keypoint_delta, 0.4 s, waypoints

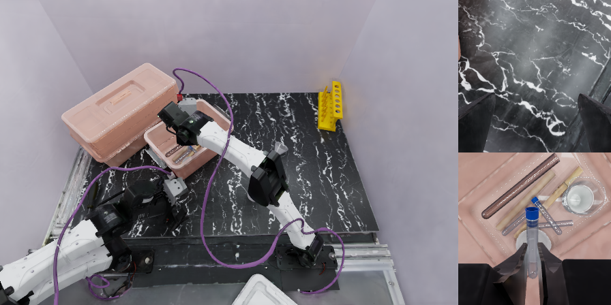R -137 745 539, -12 75 65, 99 6 12, 10. L -148 793 302, 67 58 46, 56 0 -83, 91. Camera 897, 1 84 54, 100 -2 0

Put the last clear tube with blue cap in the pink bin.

R477550509491506489470509487 L500499500504500496500499504
